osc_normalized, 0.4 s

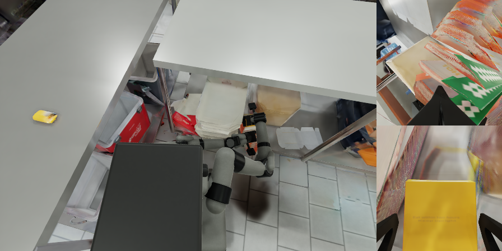R 492 -420 288, 43 7 -90, 18 -98 1, 89. L 363 -427 325, 45 -69 -58, 13 69 -71, 0. Camera -170 -43 1449, 47 3 -88, 3 -100 -2

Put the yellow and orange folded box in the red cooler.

[-0.002, -0.025, -0.008, 0.114, 0.024, -0.007, -1.00, 0.000, 0.000, 0.000, 0.000, 0.000, 0.000, 1.00]
